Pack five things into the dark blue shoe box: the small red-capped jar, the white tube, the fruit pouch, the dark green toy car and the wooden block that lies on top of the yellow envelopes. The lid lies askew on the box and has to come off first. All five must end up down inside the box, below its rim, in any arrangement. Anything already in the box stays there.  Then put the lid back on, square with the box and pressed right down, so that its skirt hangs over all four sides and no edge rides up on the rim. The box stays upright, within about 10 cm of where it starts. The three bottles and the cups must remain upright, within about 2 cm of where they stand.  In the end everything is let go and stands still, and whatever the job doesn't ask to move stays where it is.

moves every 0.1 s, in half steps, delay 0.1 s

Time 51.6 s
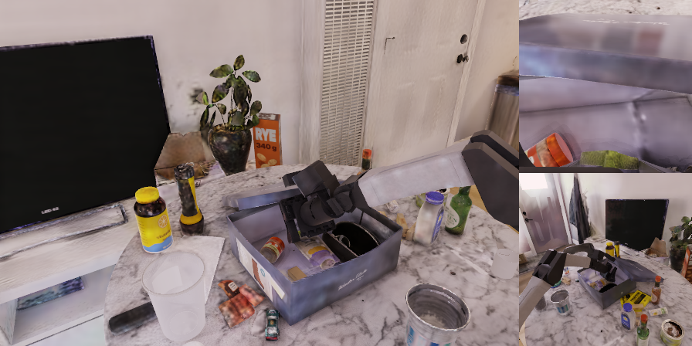C527 R518640430470567568591499541063

R508526519504506499490
R508528515504504499514
R507524509502502498512
R505512507502502500512
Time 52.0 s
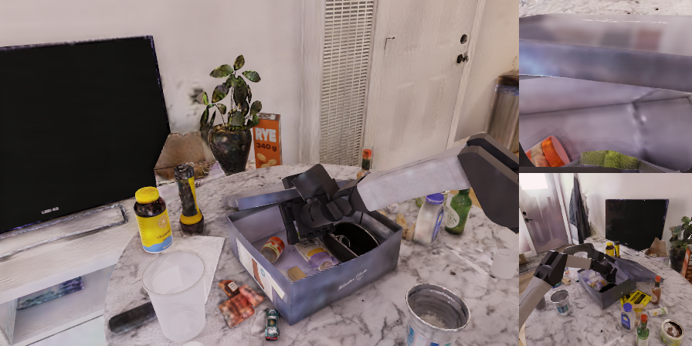C527 R518643431471566569592499540068

R505502505
R508506501
R508508499
R508510497
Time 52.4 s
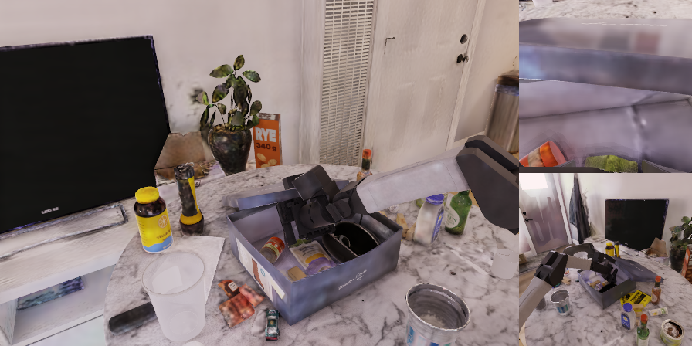C527 R518642432471564571592499539074

R505506495
R503506496
R503506496
R501504496
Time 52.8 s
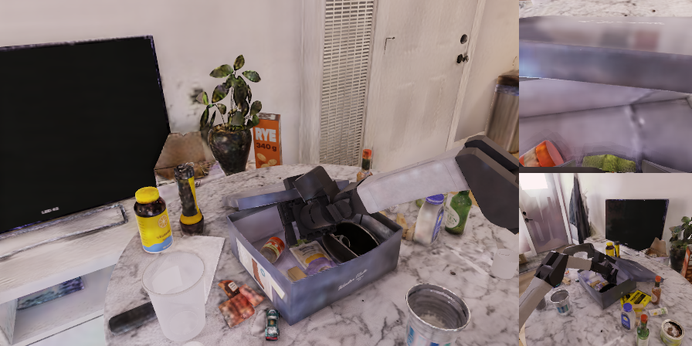C527 R518643432471564571592499538074

R501504496
R501504496
R501504496
R501504496
R503504496
R501504496
R501504496
R501504496
R501504496
R512478484493500495500
R523454473491500489500
R529426462488500487500
R533398458487500490500
R537356473490502499500
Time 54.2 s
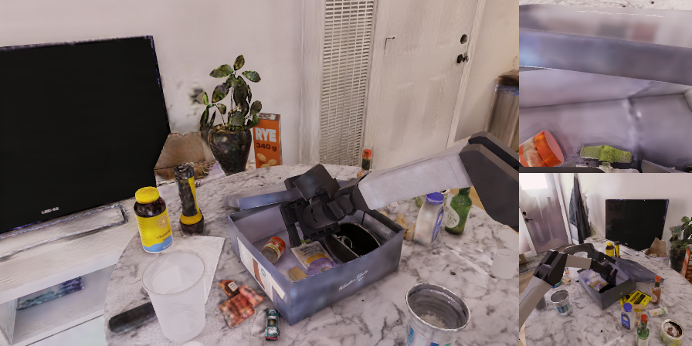C527 R522642429475570567592495539074

R535324491493502509500
R553318521496504517500
R581324548497506521500
R610356573497510521492
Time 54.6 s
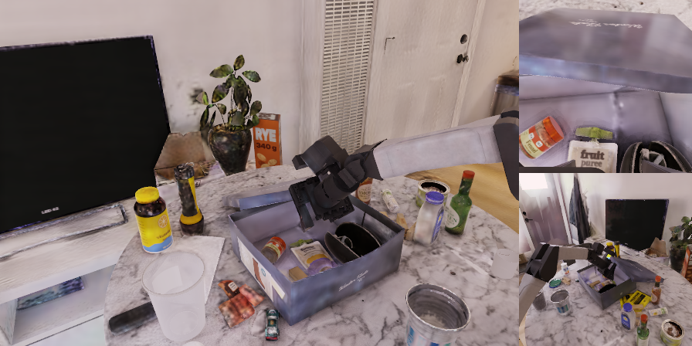C527 R529626427478575563592495538074

R629388578496510517492
R634424574496508513492
R629450566493504509500
R621470565495502509490
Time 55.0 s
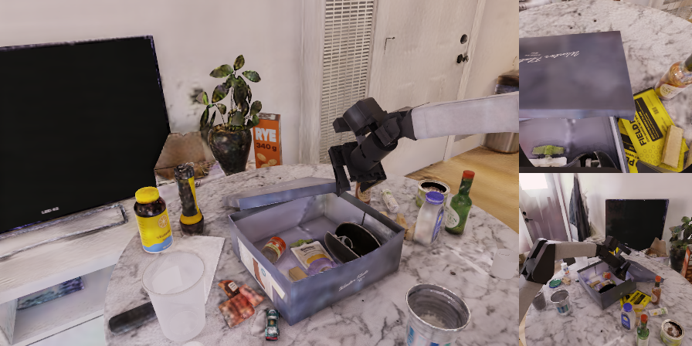C527 R553615441482577561596501527060

R616476570497500510500
R610492575501500510492
R607510577503500508500
R590532573503500506500
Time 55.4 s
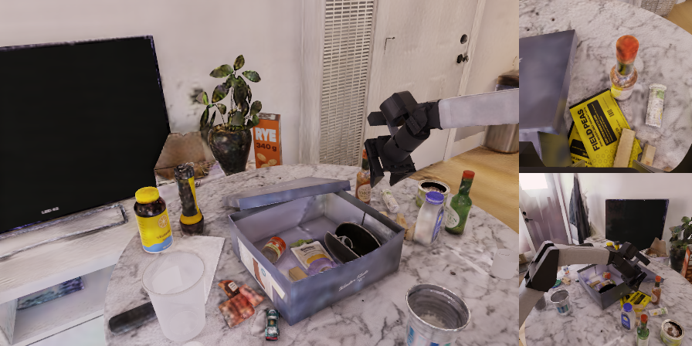C527 R576617452485580558598504520050

R574554571503498506500
R555558568505498505500
R545542569509500505500
R516500564517498508500
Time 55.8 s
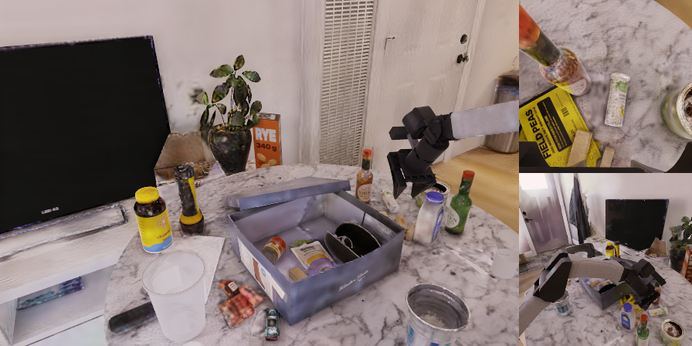C527 R595634457490586549599504514049

R493466559521496509500
R479448553523494509500
R476446551525494509500
R478452545523494507500
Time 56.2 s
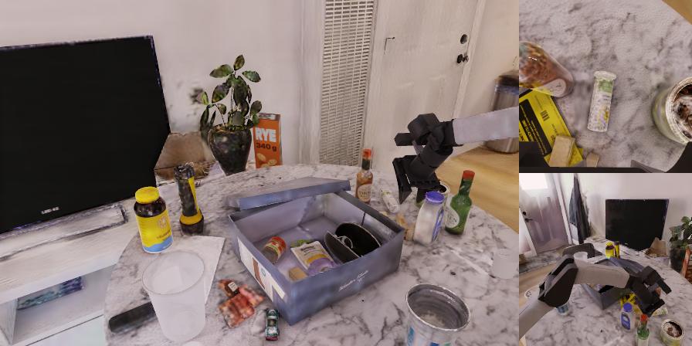C527 R598636459490586550599505512049

R479458541521494507500
R480462537517494506500
R483466528515496504500
R488478518510498503500
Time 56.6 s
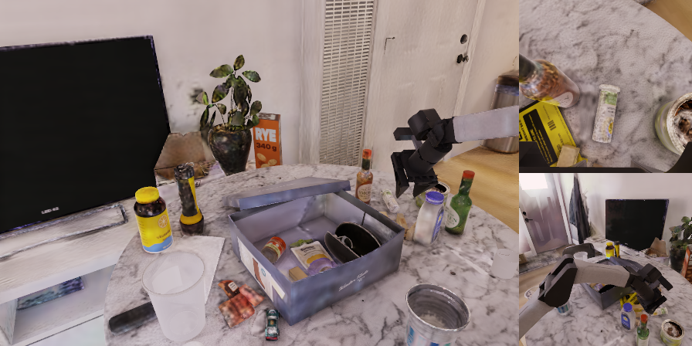C527 R596632463487582555599506515049

R494496503
R497504492
R499506490
R501506490
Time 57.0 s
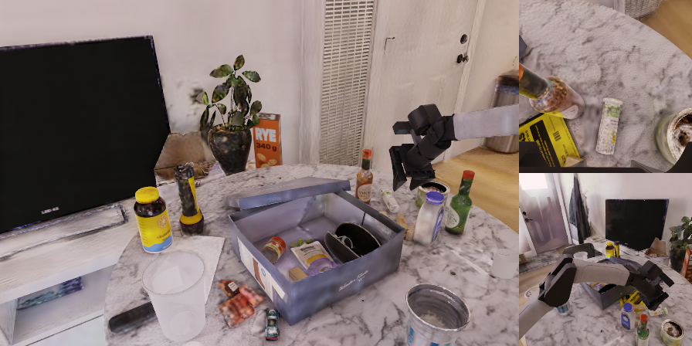C527 R595629466485580559599507515049

R503506492
R505506491
R505506491
R505504493
R503500496
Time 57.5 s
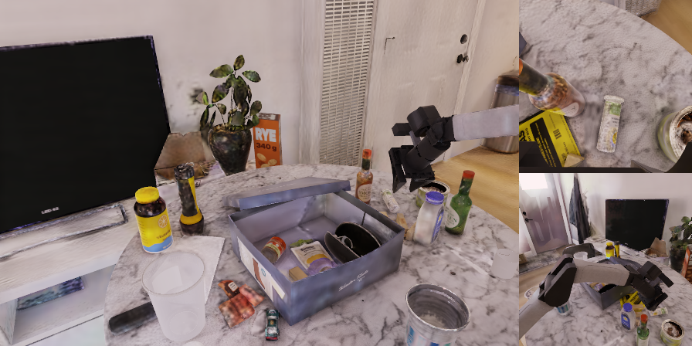C527 R594631465486580558599506516049

R502496500
R502496500
R502494500
R502494500
R495508527509520511500
R491522556519542522500
R486546562517542522500
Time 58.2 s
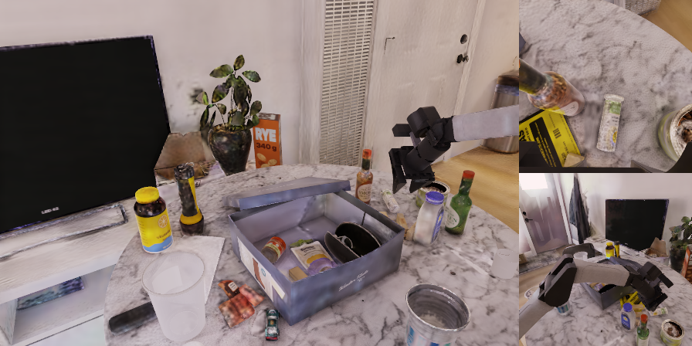C527 R594631466486580559599508513049

R485574558512536517500
R489594540503522508500
R494588529501512504500
R496562529502508502500
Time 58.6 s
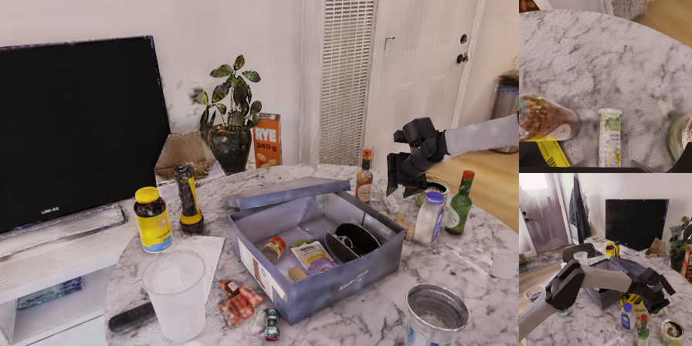C527 R593640471489577563599514500049

R495542539506508503500
R495520541510506503500
R498516531508506503500
R501516520506506501500
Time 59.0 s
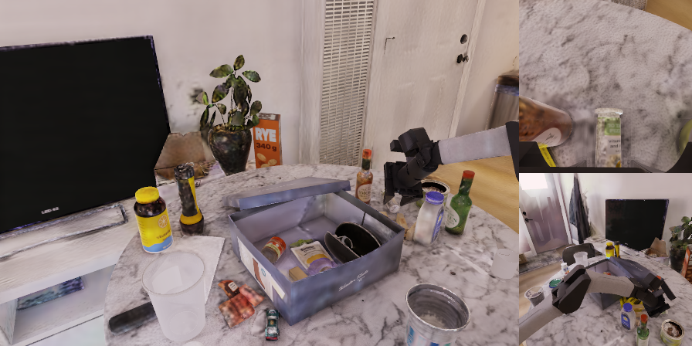C527 R592645473489577563599515500049

R502516518504506501500
R502516518504506501500
R502516518504506501500
R502516514504506499500
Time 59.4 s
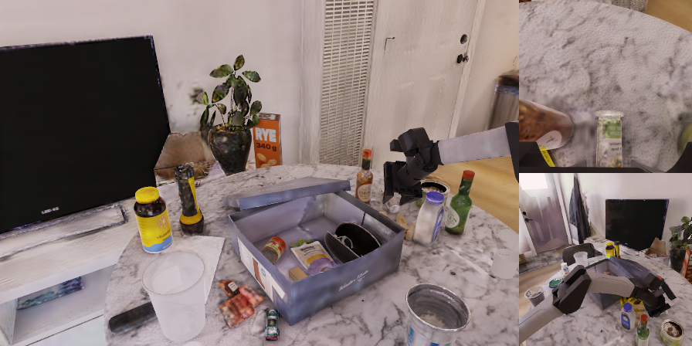C527 R592645474489576563599515500049

R503512510
R503504506
R501498504
hold
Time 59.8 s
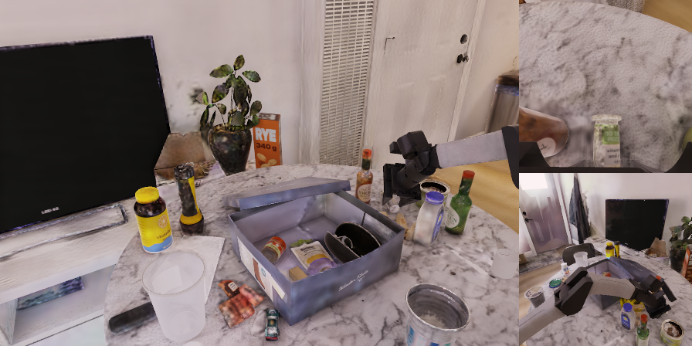C527 R592647475490576565599515498049

hold
R500500498498500500460
R500500498498500500460
R500500498498500500464
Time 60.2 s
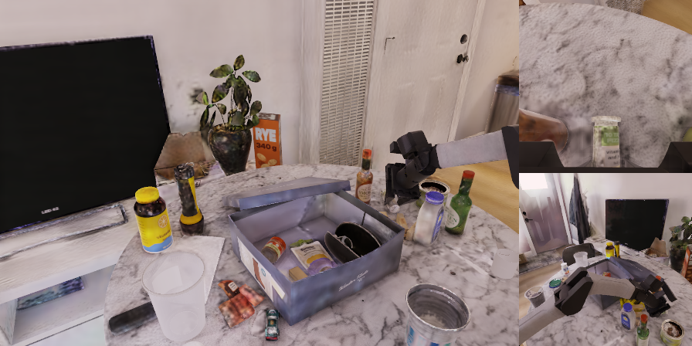C527 R592647476491575565599515497031

R499502496498500500475
R499502496498498500475
R499502496498498500475
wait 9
R502482482494498499490
R504462467488494498490
R515422460487490496490
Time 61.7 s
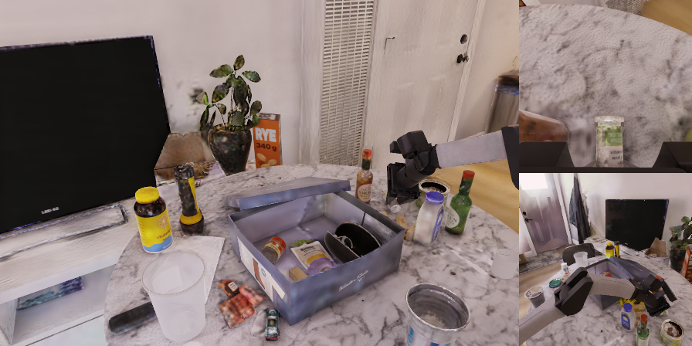C527 R592647476491575565599515497026

R524380455489486493490
R516336450497484494490
R510300452508484497490
R482302438514480498490
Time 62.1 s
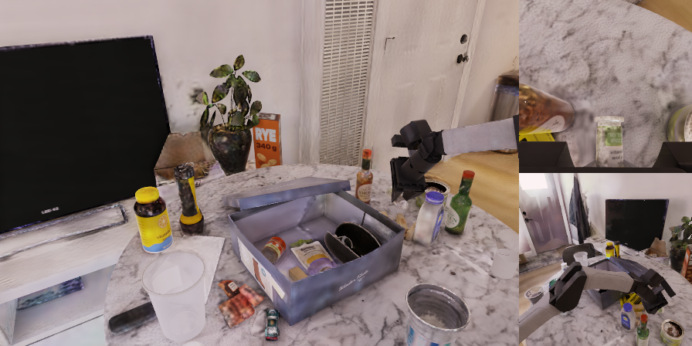C527 R594637468490581558599512502026

R454324423516476498490
R419372403512470496490
R385412390507464495490
R364446384505456495490
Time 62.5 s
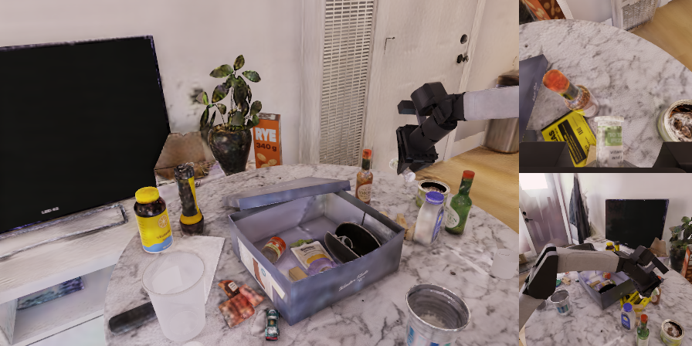C527 R588613459484577562599511512026

R367460386505454495490
R372466395510454497490
R375462407514452498490
R370464414518450502490
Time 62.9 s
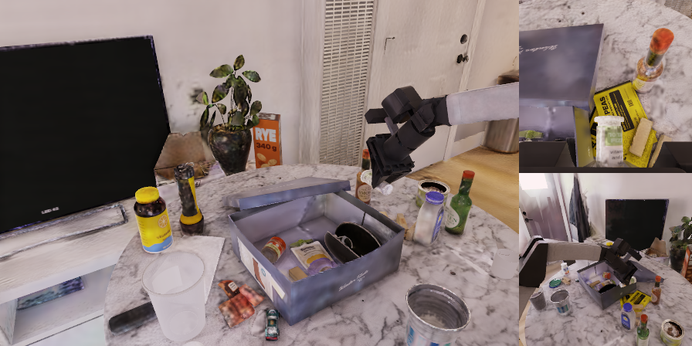C527 R565613440473580554593507535026

R363464421523448505490
R359472423525448509490
R356478428525448509490
R354490434523452509490
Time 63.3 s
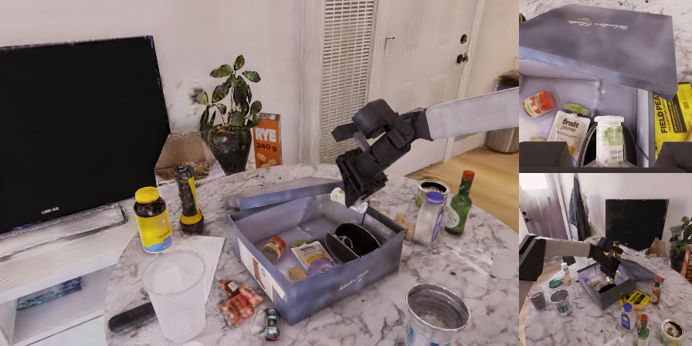C527 R545615424461579547581504559026

R355508440521454509490
R358532449517460508490
R362546459515464506490
R376544473515470508490
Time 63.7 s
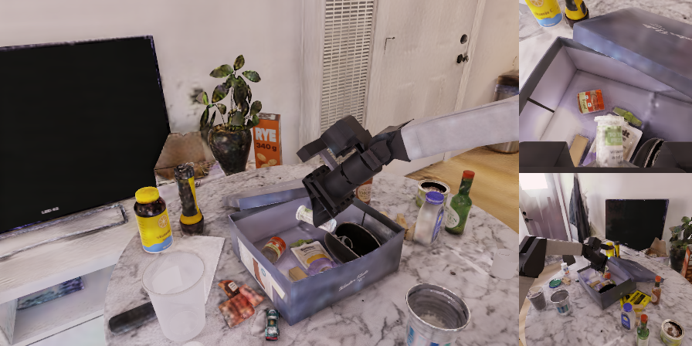C527 R524620411451577541565501576026

R383536487516474512490
R407530500516480514490
R425530512514486514490
R447528515512492513490
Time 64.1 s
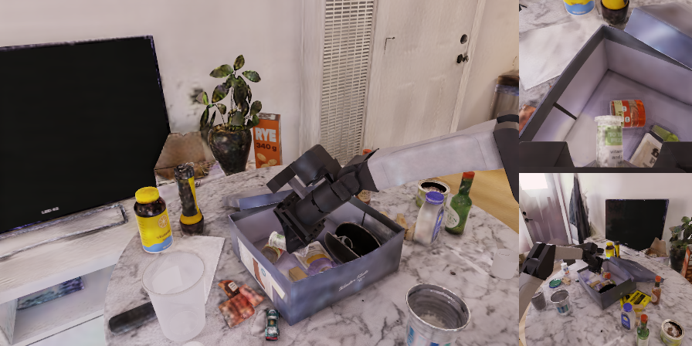C527 R510632407446577536555499584026

R460528517512494513490
R469528512509496511490
R477534509507496507490
R483530508507498505490
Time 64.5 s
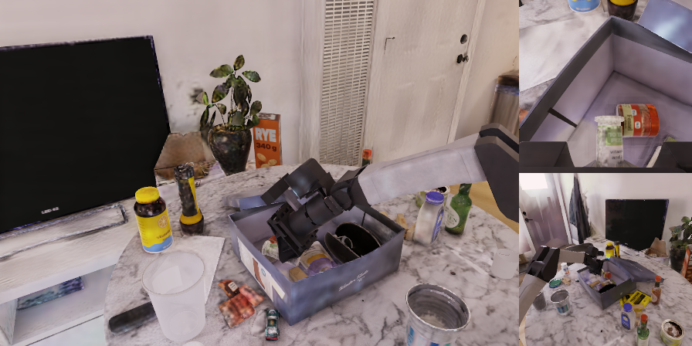C527 R506638407444575535553499585026

R489522505504498503490
R487504508506498503490
R485490510509500507490
R485488510509500507490
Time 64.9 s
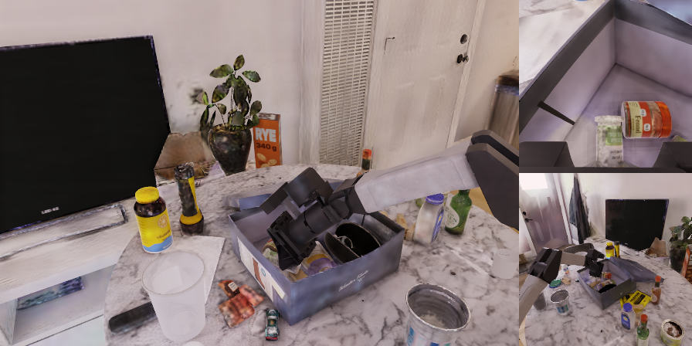C527 R506643407445576534552500585026

R485488510509500507490
R487492508507500505516
R491494505504498503516
R494498501502500502516
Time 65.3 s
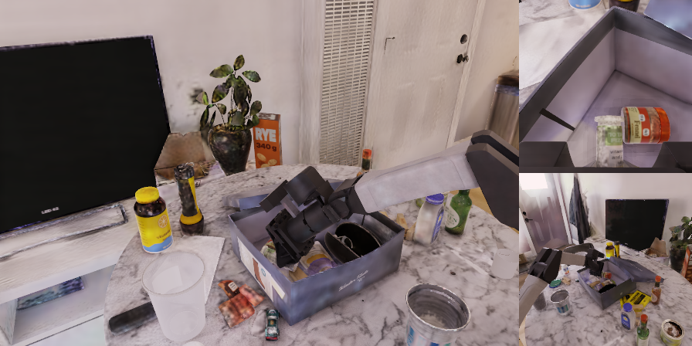C527 R505641408443574536552499585034

hold
R502504498
R504504498
R506506499
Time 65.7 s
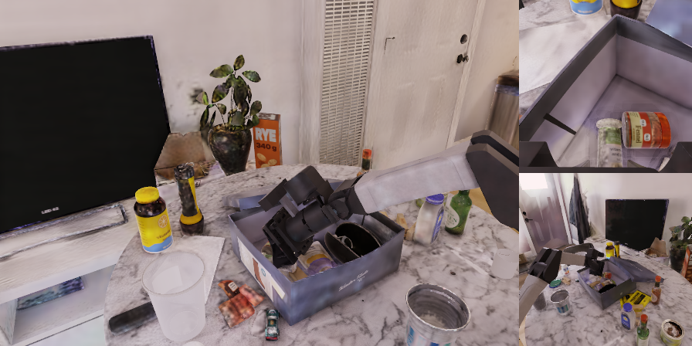C527 R504641408441572536552499586042

R506506499
R504504499
R504504499
R504504499
R504506498
R504506498
R504504498
R504504498
R517480490495500495500
R530454482493500489500
R536422483493504491500
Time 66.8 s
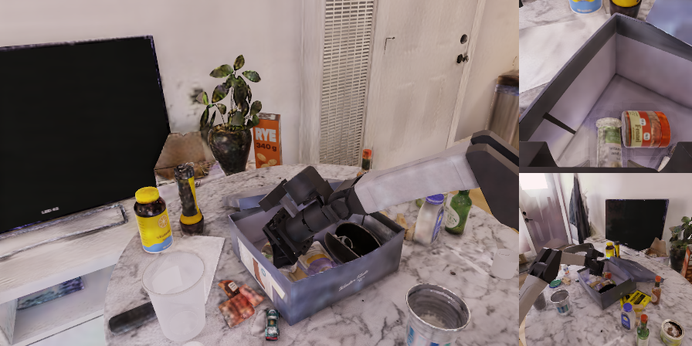C527 R505641408443574536552499585042

R533384490498510496500
R544348515501528504500
R559332537503546508500
R600356556499566504500
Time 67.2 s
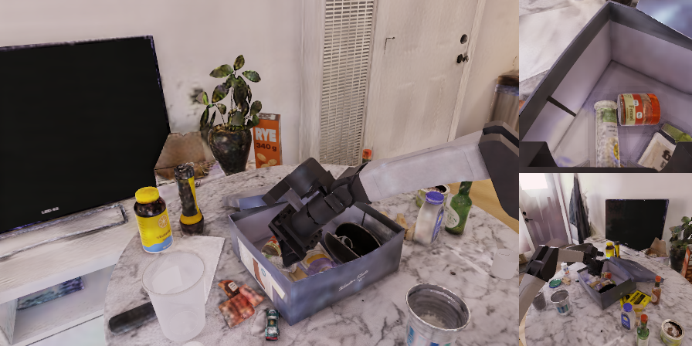C527 R510634406449578536556498583042

R638392567494580499500
R669426575487588492500
R681444572484590488500
R672440565487584490500
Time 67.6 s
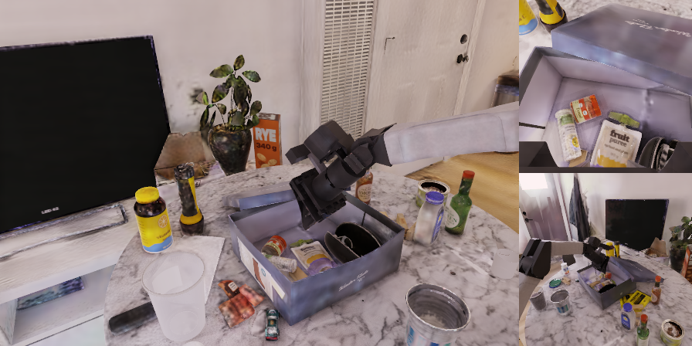C527 R526621417465579550582499558042

R657422559491578493500
R636400567498568502500
R622382583507560509500
R617400594514550514500
